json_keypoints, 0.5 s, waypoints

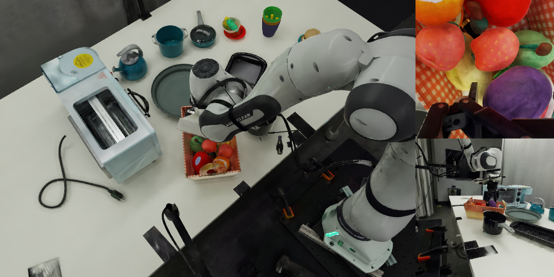R 515 140 82, 0 0 -100, 86 51 0, 88. Camera 113 469 1059, 35 -29 -89, -65 -76 -1
{"arm": {"points": [514.9, 140.1, 201.8, 469.0, 112.2, 81.8, 561.5, 167.2, 81.9]}}

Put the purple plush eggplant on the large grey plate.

{"arm": {"points": [514.0, 139.5, 201.9, 485.1, 121.7, 81.9, 543.6, 156.4, 81.9]}}
